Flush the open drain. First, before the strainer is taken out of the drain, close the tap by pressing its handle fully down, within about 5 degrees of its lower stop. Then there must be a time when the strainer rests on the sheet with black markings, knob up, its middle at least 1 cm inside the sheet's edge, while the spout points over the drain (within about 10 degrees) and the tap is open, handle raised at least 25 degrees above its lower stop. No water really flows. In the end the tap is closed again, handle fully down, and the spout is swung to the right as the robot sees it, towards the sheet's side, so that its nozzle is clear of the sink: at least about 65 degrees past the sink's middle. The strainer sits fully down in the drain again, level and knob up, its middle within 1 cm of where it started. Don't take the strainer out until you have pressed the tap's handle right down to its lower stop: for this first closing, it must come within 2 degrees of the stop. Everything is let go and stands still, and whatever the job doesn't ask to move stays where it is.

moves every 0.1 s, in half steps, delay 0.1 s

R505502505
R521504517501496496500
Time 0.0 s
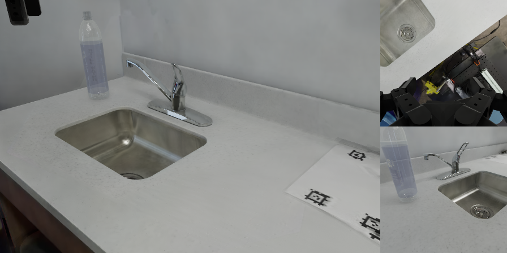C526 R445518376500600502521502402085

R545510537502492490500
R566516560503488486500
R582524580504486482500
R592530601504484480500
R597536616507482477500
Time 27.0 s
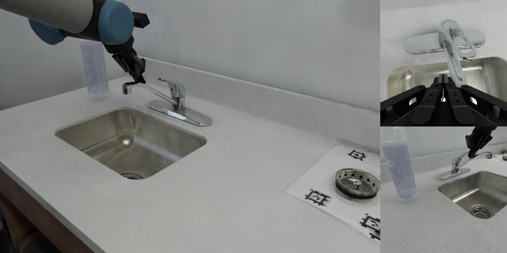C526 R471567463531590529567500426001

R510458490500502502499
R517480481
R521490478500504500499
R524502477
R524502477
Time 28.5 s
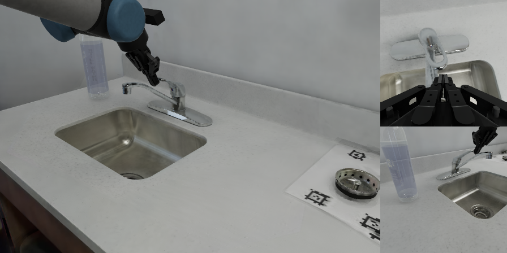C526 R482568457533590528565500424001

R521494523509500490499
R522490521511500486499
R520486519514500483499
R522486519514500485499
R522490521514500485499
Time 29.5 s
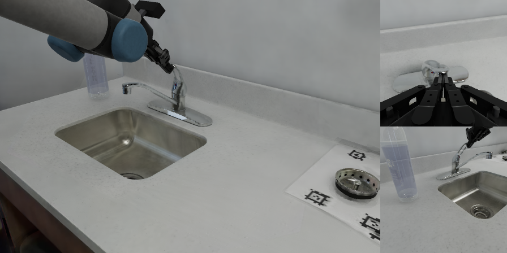C526 R492561466554573542562500421001

R506500508503506495499
R501480504505506495499
R494462501
R506452508
R523454517
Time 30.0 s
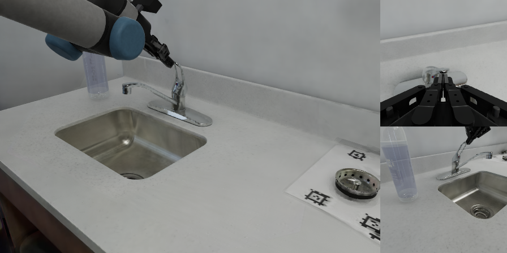C526 R492555466557571542559500419001

R523474515
R511492507
R502506502
R502506502
R502506500
R504506501
R502504500
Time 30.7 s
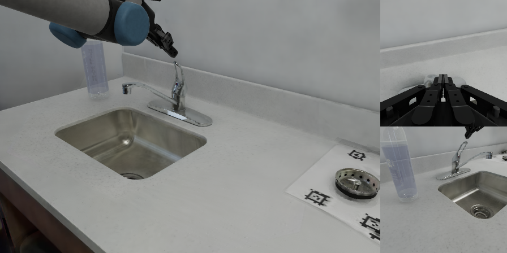C526 R494551468557571542559500419001

R502504500
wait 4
R505504505
R512504509
R518506512
R518504512
R518504512
R517504514
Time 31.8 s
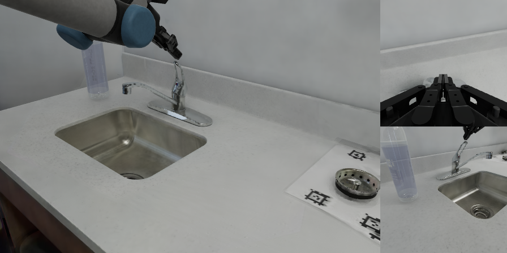C526 R498553471557571542559500419001

R512508509
R507512506
R498512498
R491512494
R486512489
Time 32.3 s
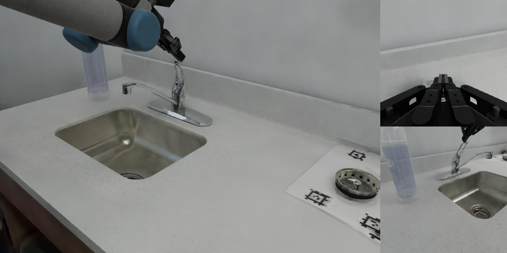C526 R499556471557571542559500419001

R484506488
R484504488
R482502488
R482502488
R480504487
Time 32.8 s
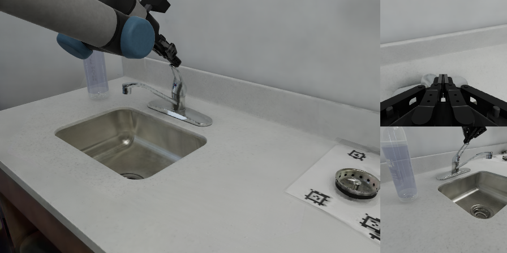C526 R496558469557571542559500419001

R482504488
R482504488
R484504488
R482506488
R484506488
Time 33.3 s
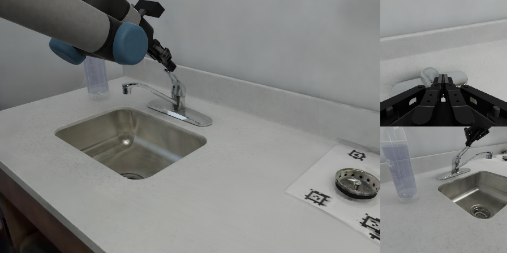C526 R492561466557571542559500419001

R484506490
R486506491
R484508490
R488504491
R489502493
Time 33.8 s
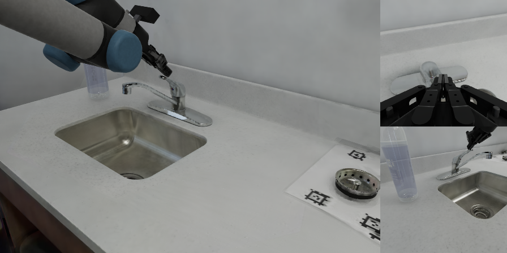C526 R490564464557571542559500419001

R491500494
R491500494
R491504494
R500500500
hold
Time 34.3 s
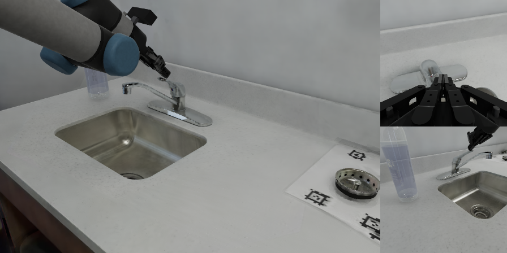C526 R489564464557570542559501419001

hold
R497502497
R498490500
R498480500
R486468499
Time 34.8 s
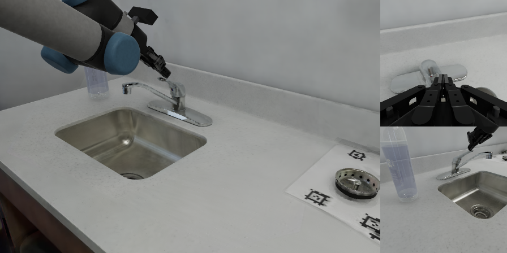C526 R489563464557571542559500419001

R474462498
R478468499
R490482500
R500490500
R500490500
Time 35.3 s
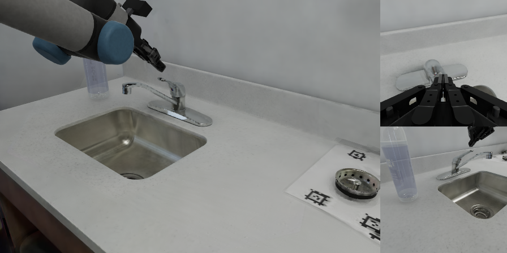C526 R486559463556571541559500419001

R500490500
R500490500
R500492500
R500494500
hold
hold
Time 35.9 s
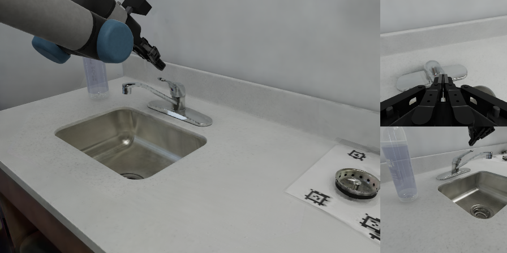C526 R486558463557571542559500419001

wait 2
R491502504497498503499
R480506506494496509499
R472508508489494514499
R470508507488494516499
R467508509486494517499
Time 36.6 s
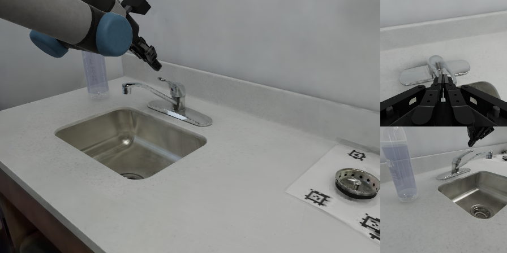C526 R482559464551577539561500421001

R468510507488494518499
R468508507486494515499
R470510507488494516499
R467510509486494515499
R470516507488494516499
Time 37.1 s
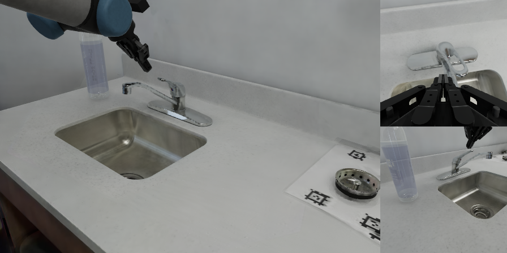C526 R475560466539586533565500424001

R474524504489494512499
R481532502491496510499
R486538499494496507499
R491538496
R495540495
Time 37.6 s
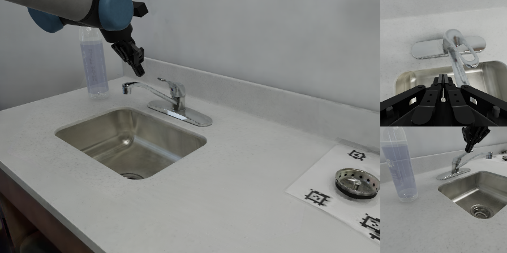C526 R470565466532590530567500426001

R497540493
R505538489
R510532482
R517522477
R518514473
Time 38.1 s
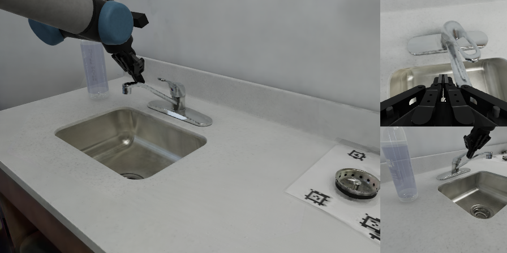C526 R472571463532590529567500426001

R520508474
R522508474
R524508477
R524508475
R524506477
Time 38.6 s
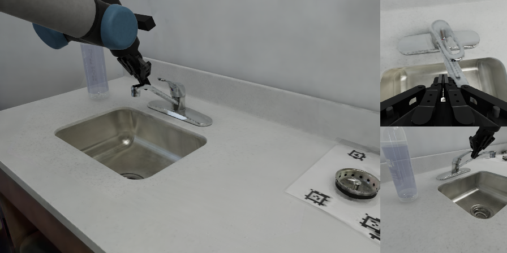C526 R477571458532590530567500426001

R526506477
R525506479
R527508480
R527506480
R529506482
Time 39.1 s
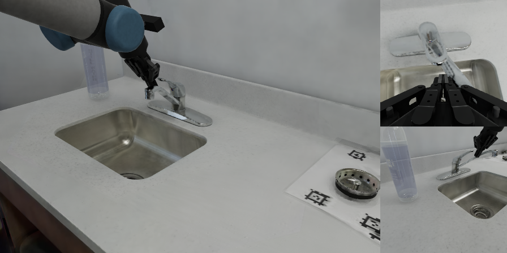C526 R482571454532590529567500426001

R529506482
R530508484
R532508487
R533508489
R533508489
